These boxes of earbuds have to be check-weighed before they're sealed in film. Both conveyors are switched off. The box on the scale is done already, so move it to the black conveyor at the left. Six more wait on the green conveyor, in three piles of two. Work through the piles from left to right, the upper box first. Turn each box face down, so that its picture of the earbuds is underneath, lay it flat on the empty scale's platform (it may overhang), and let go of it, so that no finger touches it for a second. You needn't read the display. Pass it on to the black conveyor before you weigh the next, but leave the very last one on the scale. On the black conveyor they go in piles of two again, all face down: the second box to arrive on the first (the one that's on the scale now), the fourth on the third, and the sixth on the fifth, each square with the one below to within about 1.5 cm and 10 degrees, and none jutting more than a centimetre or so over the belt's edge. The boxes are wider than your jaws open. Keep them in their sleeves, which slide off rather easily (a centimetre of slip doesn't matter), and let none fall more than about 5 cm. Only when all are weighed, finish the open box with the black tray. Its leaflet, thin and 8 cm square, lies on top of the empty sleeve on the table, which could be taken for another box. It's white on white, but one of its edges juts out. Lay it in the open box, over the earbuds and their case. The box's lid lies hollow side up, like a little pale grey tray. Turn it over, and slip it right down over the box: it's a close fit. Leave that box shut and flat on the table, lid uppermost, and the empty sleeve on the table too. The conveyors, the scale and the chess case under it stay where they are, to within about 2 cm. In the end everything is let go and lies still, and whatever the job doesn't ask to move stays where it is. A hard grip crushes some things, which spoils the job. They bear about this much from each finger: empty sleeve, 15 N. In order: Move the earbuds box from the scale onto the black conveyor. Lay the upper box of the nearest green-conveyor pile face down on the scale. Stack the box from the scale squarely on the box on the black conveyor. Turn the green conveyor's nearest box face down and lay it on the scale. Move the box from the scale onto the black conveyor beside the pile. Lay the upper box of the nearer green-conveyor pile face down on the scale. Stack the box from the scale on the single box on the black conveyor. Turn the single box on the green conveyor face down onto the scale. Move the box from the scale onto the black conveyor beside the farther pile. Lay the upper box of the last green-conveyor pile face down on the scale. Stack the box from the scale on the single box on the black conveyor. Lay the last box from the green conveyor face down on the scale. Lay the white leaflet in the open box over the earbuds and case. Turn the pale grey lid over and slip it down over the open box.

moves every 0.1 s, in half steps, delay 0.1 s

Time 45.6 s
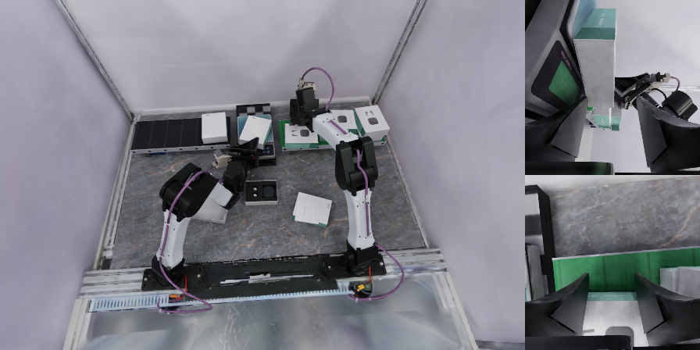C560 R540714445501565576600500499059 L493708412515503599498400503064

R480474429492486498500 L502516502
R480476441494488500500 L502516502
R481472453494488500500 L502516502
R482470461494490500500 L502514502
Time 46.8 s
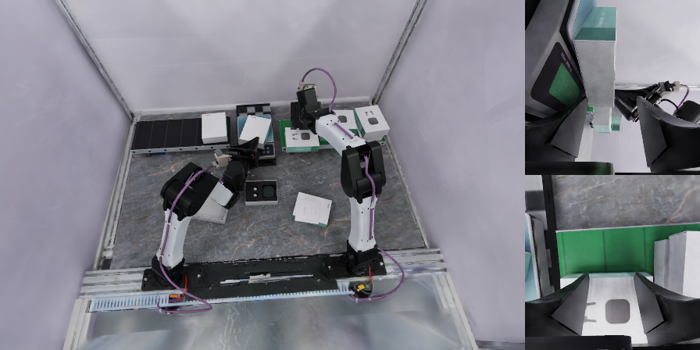C560 R541709436500569573600498501059 L493709413516502599498400503064

R477458485506490502500 L500510498
R477458489506492504500 L500510498
R477458489508490504500 L500508498
R479458489508492504500
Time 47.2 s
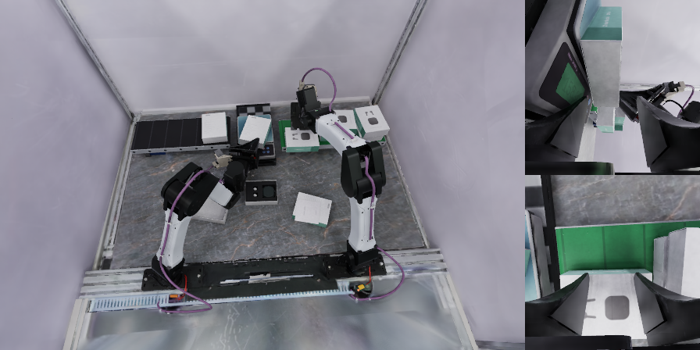C560 R540708435500570572600498501059 L493710413516504599499400504064

R481460491508492504500
R486476493504494502500
R494498496
R500516498
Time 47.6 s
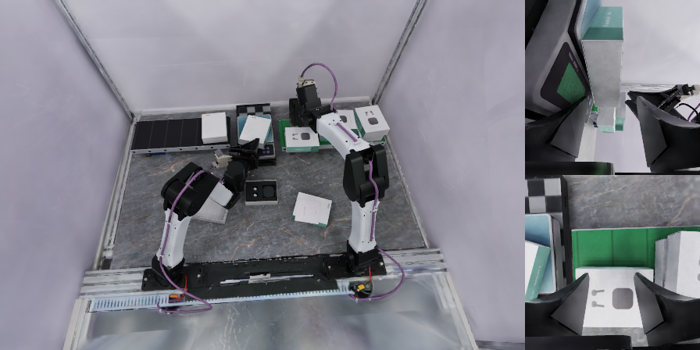C560 R538701434496566575600501504059 L493711413516504599500400505064

R502520500
R502520500
R504520500
R502520500
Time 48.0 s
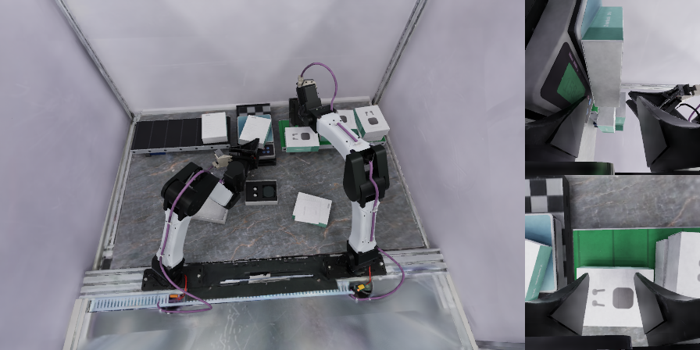C560 R537701434496566575600500505059 L493711413516504599500400505064

R502518500
R502518500
R502516500
R502510500
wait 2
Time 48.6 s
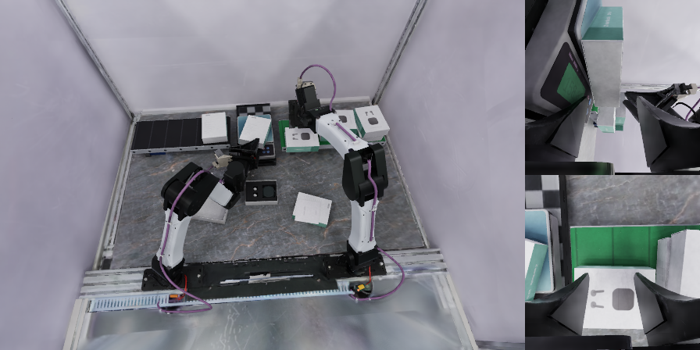C560 R537703434496568573600500505059 L493711413516504599500400505064

hold
R473490508506496500488
R445482517510490501488
R422474523514486503490
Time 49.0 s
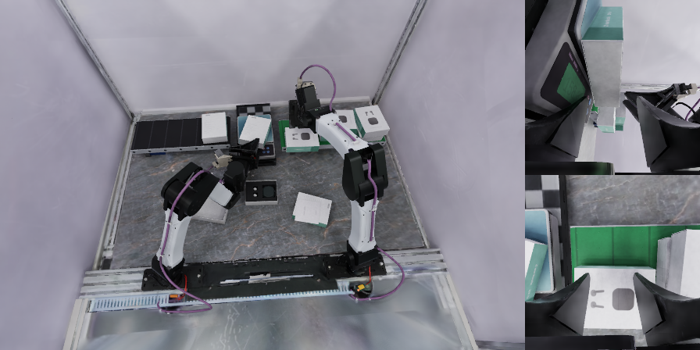C560 R537703434496568573600500506053 L493711413516504599500400505064

R406464532518484503486
R404454536520484505487
R411450539522486505490
R411452541522486505486
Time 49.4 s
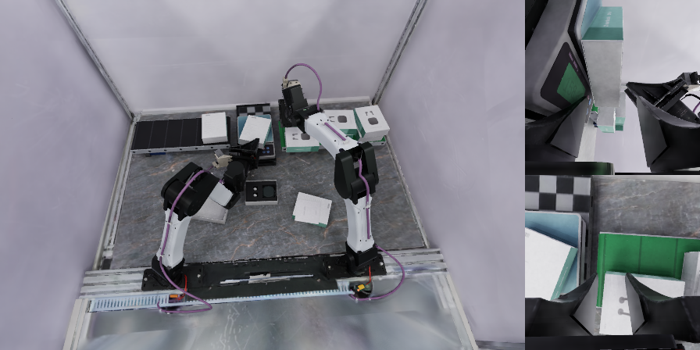C560 R522701437488564576599500515035 L493711413516504599500400505064

R411456539522484505487
R415460539522486505490
R419474547522486505490
R420484557522486505491
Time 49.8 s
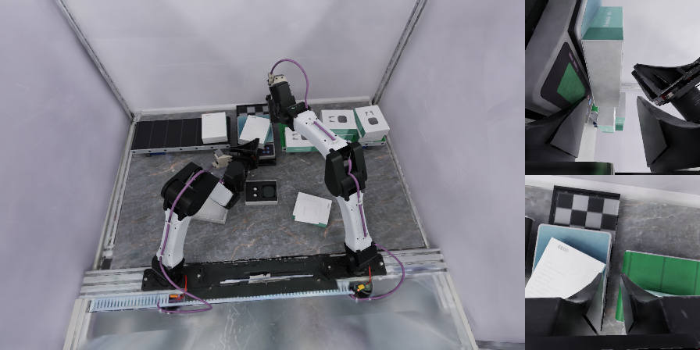C560 R510699442482559578597500523020 L493711413516504599499400505064

R432486558520488505493
R440500564518488505493
R444506567518488505494
R446506569518486505500
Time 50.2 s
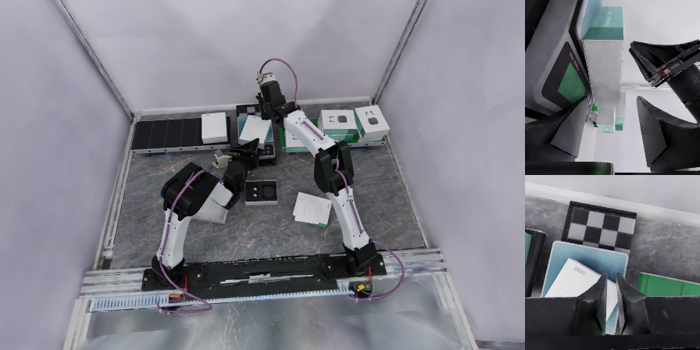C560 R502702449478555580596499527008 L493711413516505599499400505064

R461500548514490505500
R476492525508492504500
R490480505506496502500
R492466503508496504500
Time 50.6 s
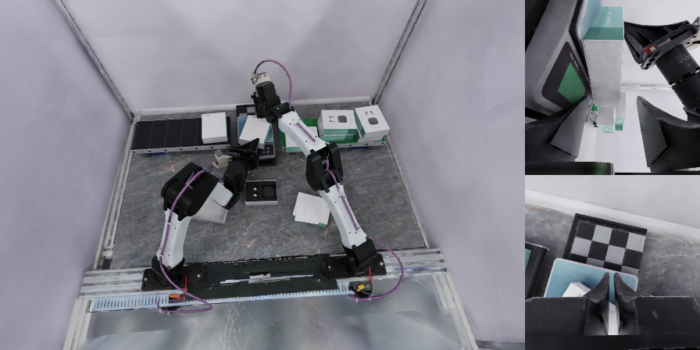C560 R497707456474552581595499531005 L493711413516505599499400505064

R492484505508498504500
R492502505508498504500
R492514501506498504500
R492522498506498504500
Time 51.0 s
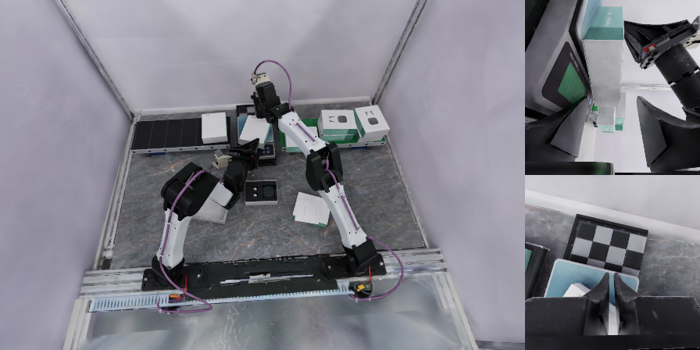C560 R497709456474552581595499531005 L493711413516505599499400505064

R487494489508498504500
R486494473506498504500
R484494463
R481496453
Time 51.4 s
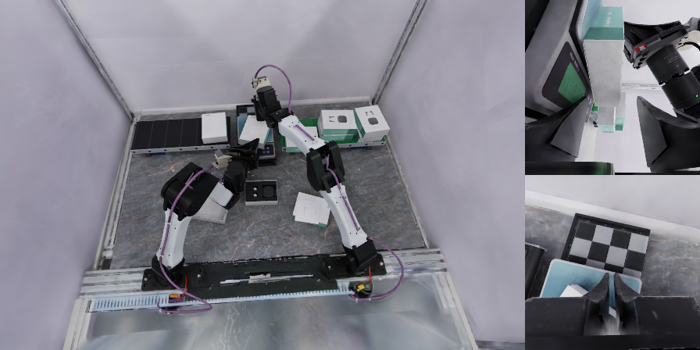C560 R497711457473548583595500531005 L493711413516505599499400505064

R479498445
R476500440494498498500
R477502448492496499500
R479504457492496499500
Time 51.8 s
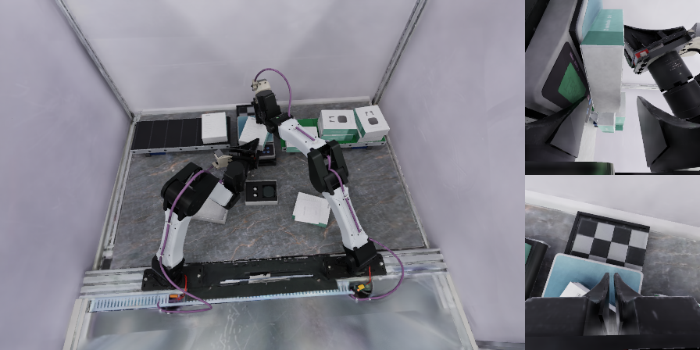C560 R496709452474546585595498530005 L493711413516505599499400505064

R485494453492496499500
R492484441492496501500
R494470432490496501500
R496458430492496501500
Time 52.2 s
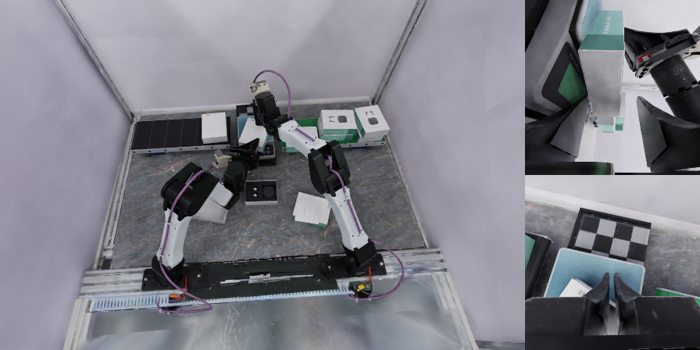C560 R496709450474546585595498530005 L493711413516505599499400505064

R494432443494498502500
R495410456
R494418470
R495426482501502508500
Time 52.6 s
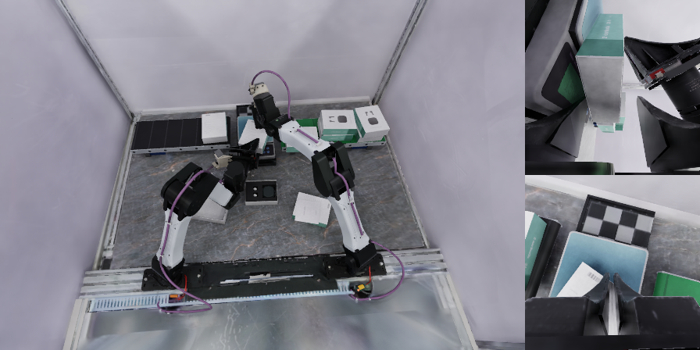C560 R495705442473552581594496533005 L493711413516505599499400505064

R499436488503502508500
R499444492503502508500
R496442494505502510500
R496438496507502510500
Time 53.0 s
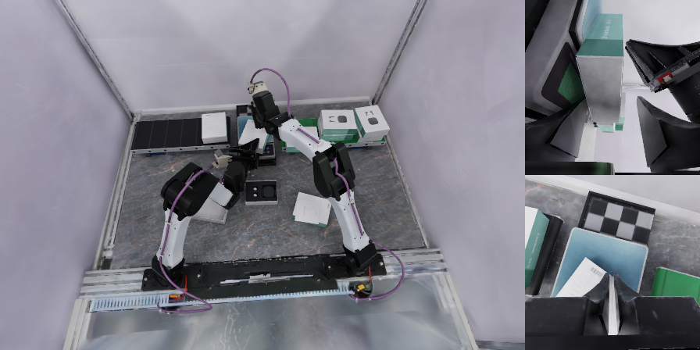C560 R496704441474554580594496533005 L493711413516505599499400505064

R494440498507502510500
R494450500507502508500
R494472500504500506500
hold
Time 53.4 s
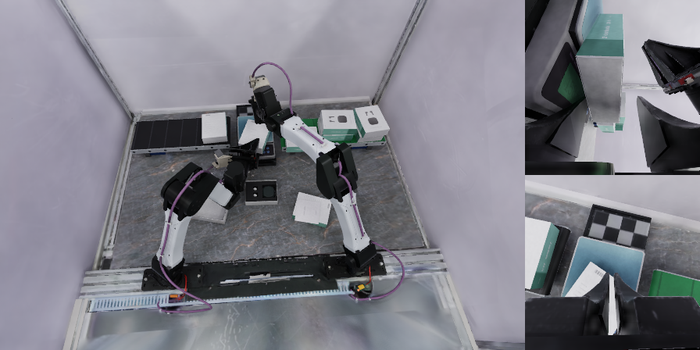C560 R495695441472549583595499532005 L493711413516505599499400505064

R500520500
R500522500
R500522500
R500522500
R502522500
R502520500
R502520500
R502520502
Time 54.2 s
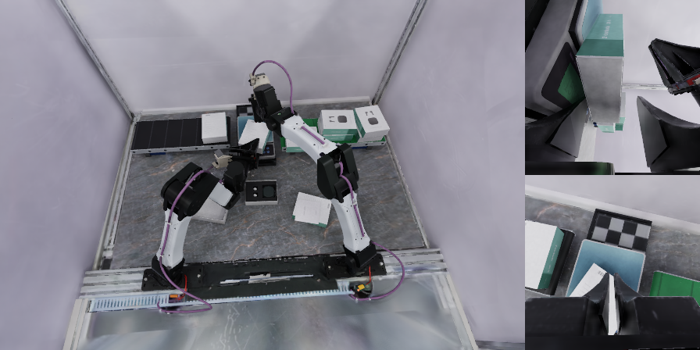C560 R495694441471548583595501533005 L493711413516505599499400505064

R502520502
R502520500
R502518500
R502516500
R502510502
R502504502
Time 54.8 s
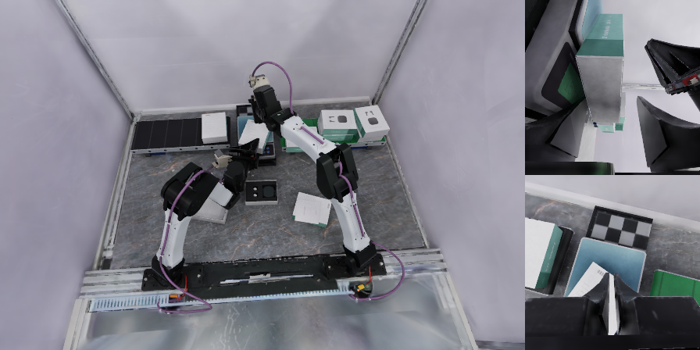C560 R495696441472549582595500533005 L493711413516505599499400505064

hold
hold
hold
R502482494509498485506 L502504506500500500460
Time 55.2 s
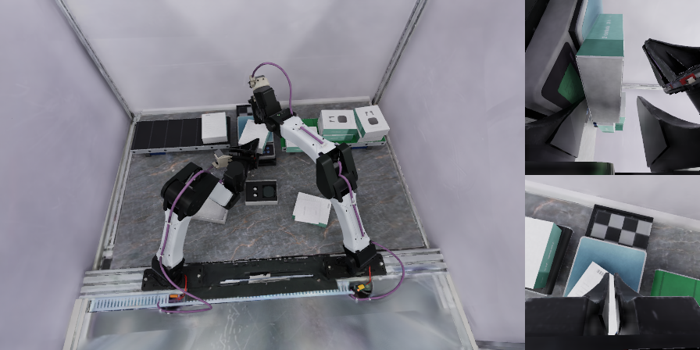C560 R495697441472550582595500533005 L493711413516505599499400505064

R503466488514496471506 L503510510502500500460
R515448481521496457512 L503510508502500500460
R528428476525494449508 L503508508502500500465
R554424467527494450513 L503508508502500500465
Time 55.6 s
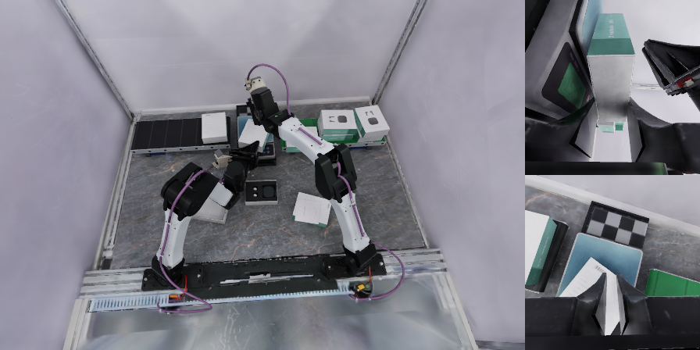C560 R495697440475550583593488535015 L493711413516505599499400505036

R583422457529496452508 L503508508502500500465
R587420459528498462506 L503508508
R584416465534498468508 L503508508
R580420473536498474508 L503508508
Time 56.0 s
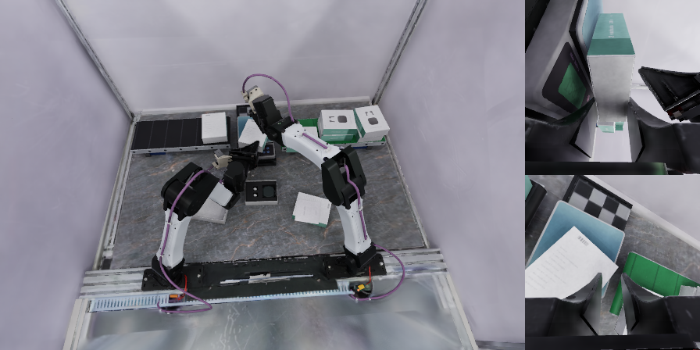C560 R504697432483552584585465539026 L493711413516504599499400505036

R588438467534498472506 L504506506
R568440478529500480500 L502506504
R569436482531500480508 L498492502
R575436485531500480508 L498480502
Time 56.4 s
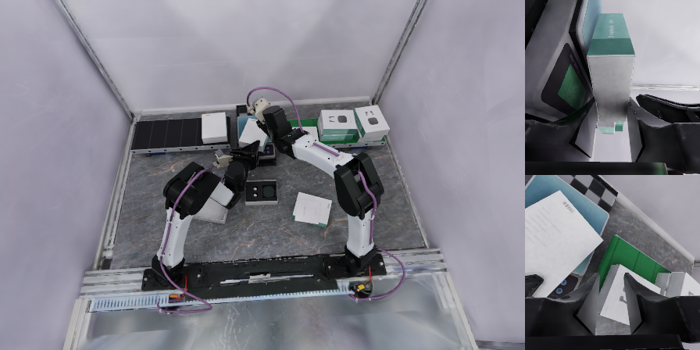C560 R514696424486547587576449540034 L494711414516503599499400503036

R592448472532500476506 L496466502
R577444481527502482500 L496466502
R571444480531502480507 L494436500496498502490
R567448480531500478507 L492408499498494500490
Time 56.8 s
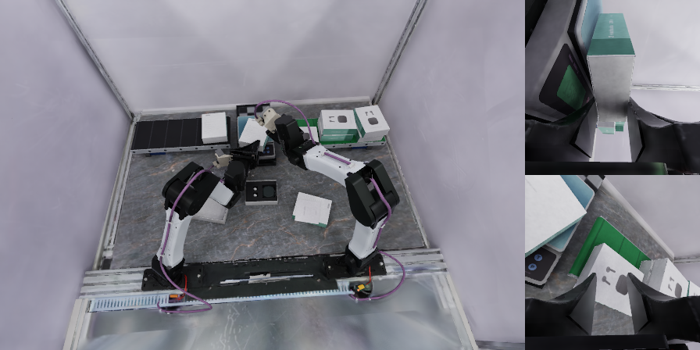C560 R525696419489543590568438538041 L494711414516505599500400505036

R578464467530500474506 L490382499498490500490
R566460478525502480500 L492390499502492496490
R549466481531500478508 L467406510502486496490
R537480480534498472508 L441432520498480496490
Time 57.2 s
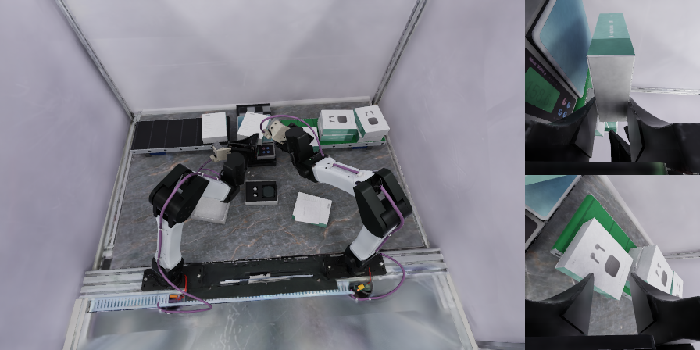C560 R533698413491538592559427536048 L493698415513506599501400506036

R531492480530500474506 L441454518494482498490
R523484483530500474508 L424458525496478496490
R508462493533498478507 L418452529500478494490
R501462488534496476506 L414452531502478492490
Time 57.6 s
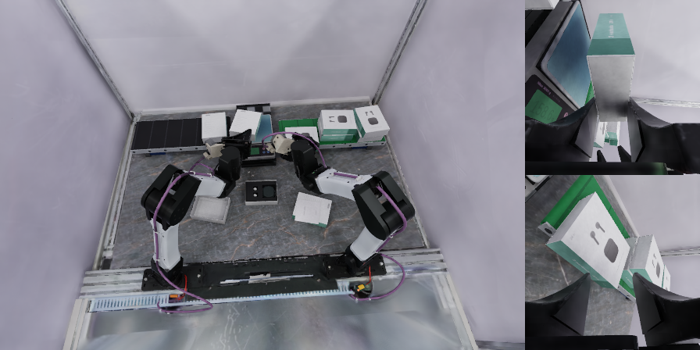C560 R538704409494534594547418532058 L484700418505512599504401512036

R501468490527498480500 L430450524505484490490
R501474492525500480508 L430448524505484490490
R502482494523500477507 L430444524507484490490
R503494490524500473506 L420442529507482490490
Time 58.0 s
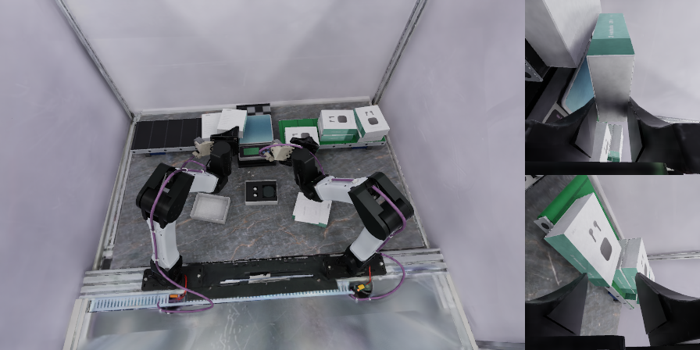C560 R538703407494524597535410525067 L472701423495516599504401516036

R503494490519500477500 L432442524507484490490
R500498494524500473508 L430454524507480490490
R500500496526500474507 L439464520505480490490
R500506496526498474506 L439470520505478490490
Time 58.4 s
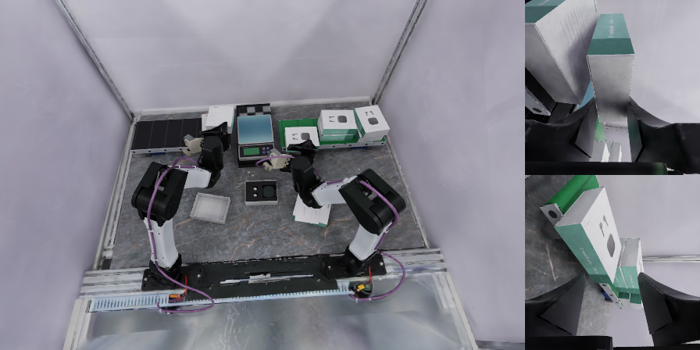C560 R538708405495520598521404520074 L461701428486517598502402518036

R502512500524500475508 L457470513505482490490
R500502506525500484508 L471472508504486492490
R498494508525500488506 L488476501504492492490
R500494506521500491500 L496476500504496494490
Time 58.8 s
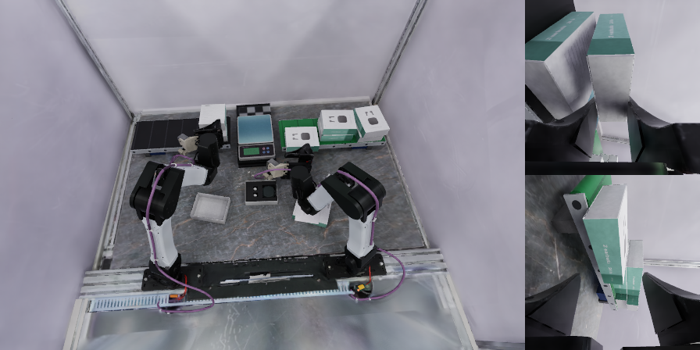C560 R538715405495517598508402517082 L455700430481517597501402518036

R500488504518500493500 L498474500506496492490
R500486504518500497500 L500474500506498492490
R500490504516500497500 L498474500506498494490
R502494504514502497500 L498476500506498496490
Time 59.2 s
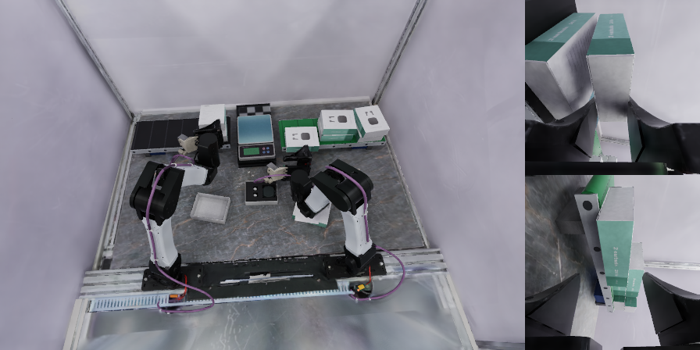C560 R538717406495511599502401512082 L455700430480518596499402518036

R502496504512500497500 L500478500504498496490
R502492504512502497500 L500480500
R500486504510502501500 L498480500
R500482504510502503500 L498484498
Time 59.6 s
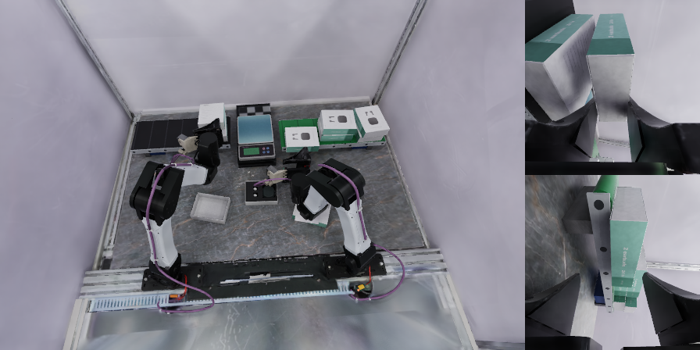C560 R538720405494510599499401510082 L455699430479517596497401517036

R500478504508502502500 L500490498
R500480504508502502500 L500496498
R500482504508502502500
R500482504508502504500 L500506500
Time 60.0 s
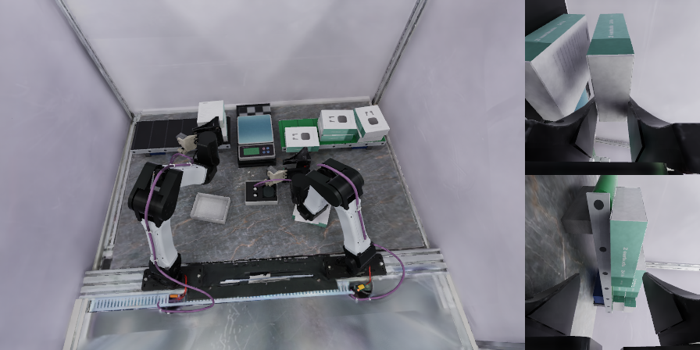C560 R538720406494509599498400509082 L454697430479516596497401515036

R500484504506502504500 L502506500
R500490504 L502504500
R500492504 L500504500
R500494504 L500504500
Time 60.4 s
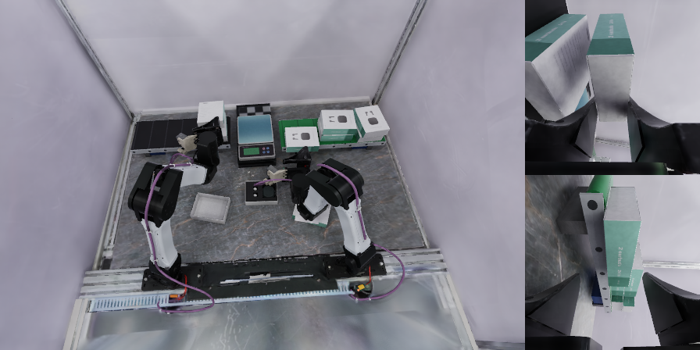C560 R539718406495507600499400507082 L454697430479516596497401516036

R500494504
R498494504
R500496502
hold
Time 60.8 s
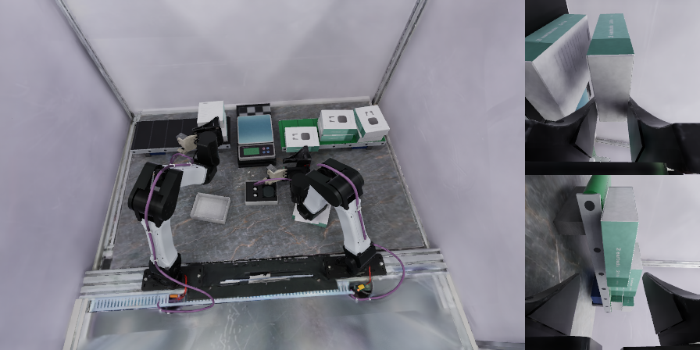C560 R538718406495506600500400506082 L454697430479516596497401516036

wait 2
R499498512 L502512500
R499498522502498500500 L502520498502498502490
R498498534504498500500 L504528498
R498504538 L504534496
R500512528 L504540496
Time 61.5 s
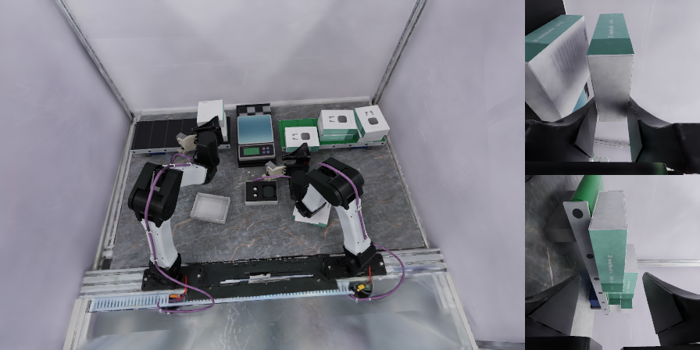C560 R538715409496503600502400503082 L454696430478514597496401514036

R498514524498496494500 L506546494496498504490
R497514520498494494500 L506544492494500506490
R497516522499494492500 L506542492494500506490
R499516518496496494500 L506542492494500506490
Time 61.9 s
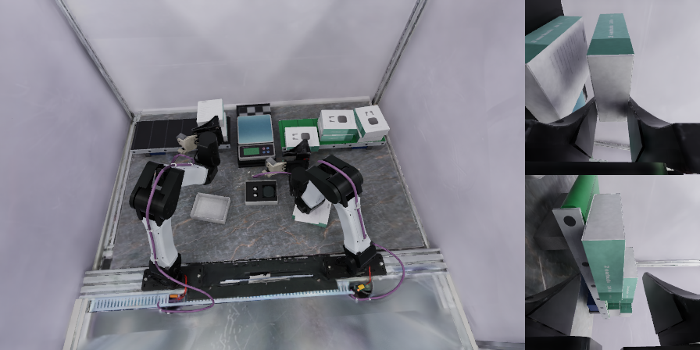C560 R538715413496501600502400502082 L454696430477513597496401512036

R497510516496496494500 L506542492494500506490
R495506518496496496500 L506540492494500506490
R497506520496496494500 L502532492494500504490
R499508516494496494500 L498516496
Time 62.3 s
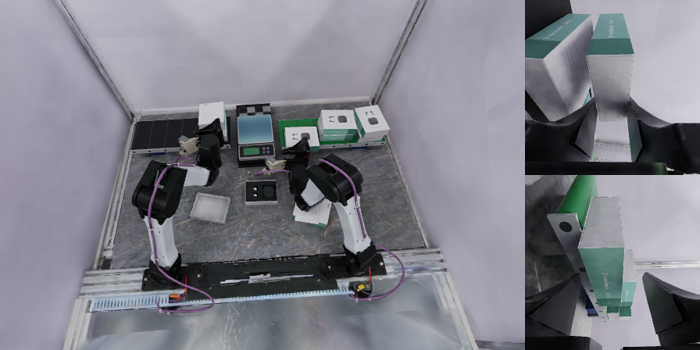C560 R538714415496500600502400500082 L455700430477514596497401514036

R499512512494496494500
R498514506494496494500 L498496500
R498512506494496496500 L498496500
R500512506494496496500
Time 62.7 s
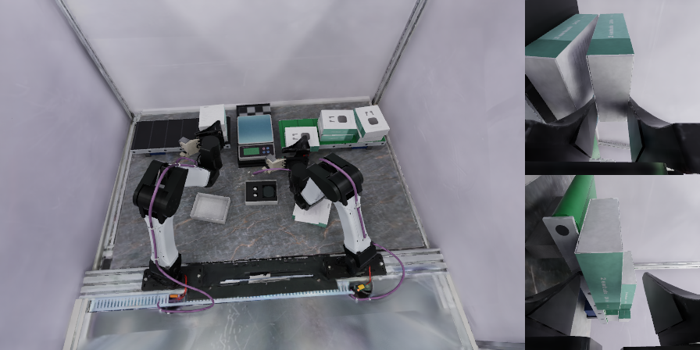C560 R538714416496500600502400501082 L455701429477515596498401515036

R500512506494496496500
R500512506496496496500
R500508504
R500508504
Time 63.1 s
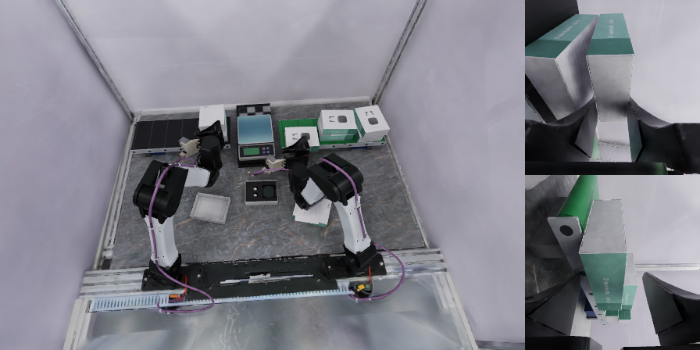C560 R538715416495502600501400502082 L455701429477515596498401515036

R500506504
R500506500 L500500500500502502490
R500508498 L500504500
R500508498498498500460
R502508498498498500460
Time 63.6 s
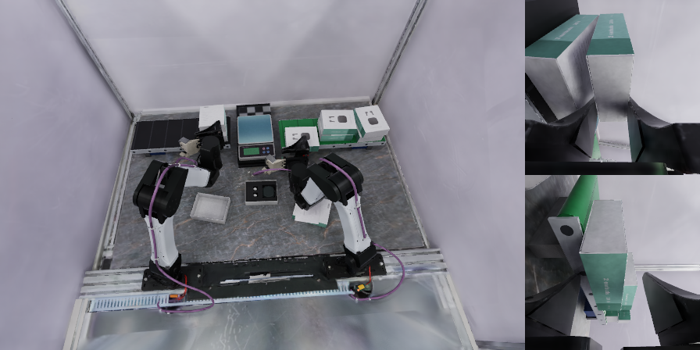C560 R537715416495502600500400502073 L455702429477515596498401515036

R502506498498498500460
R502500496500500500460
R502498496502500502460
R502498496502500502465
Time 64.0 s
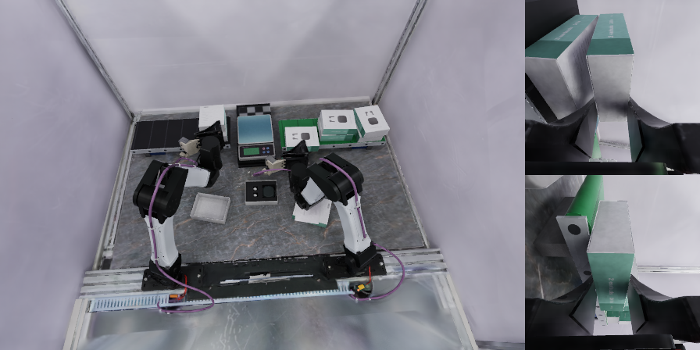C560 R537716416494504600499400504036 L455701429477515596499401515036

R502498496502500502465
R502498496502500502465 L502504500
R502498496 L502504500498500500518
R502498496 L502504500498500500518
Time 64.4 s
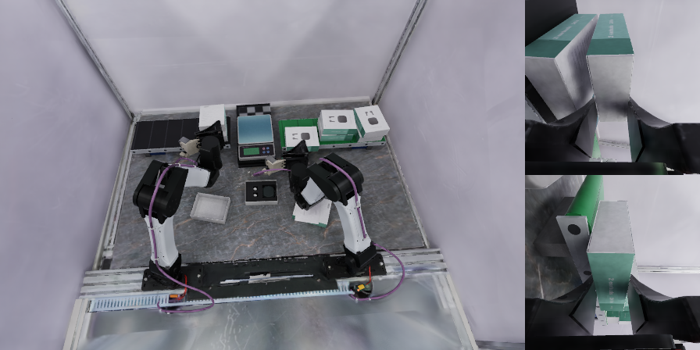C560 R537716416494504600499400504036 L455701429477514596499401515036

R502498496 L500504500498500500517
L500506500
L500508500
L500506500
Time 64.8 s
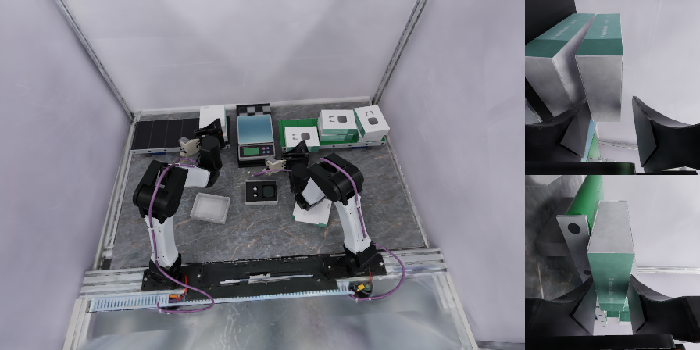C560 R537716416493503600499400503036 L455701429477514596498401514052

L500506500
L500506500
L500506500
L500506500
L500504500
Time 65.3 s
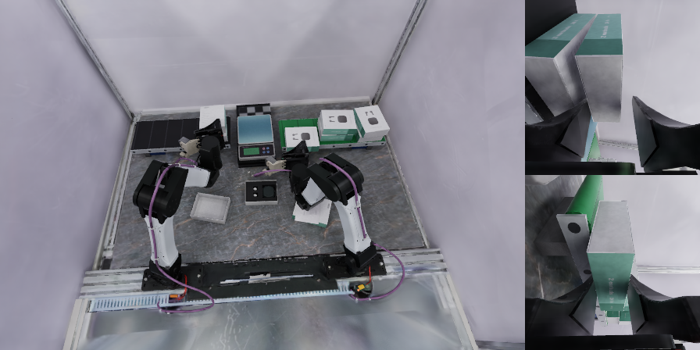C560 R538716416493503600499400503036 L455701429477514596499401514052

R500478500 L505502478492500499500
R502458500 L507500456488500497500
R498430498500500504490 L510494442486500497500
R496402498499500510490 L512484435484500497500
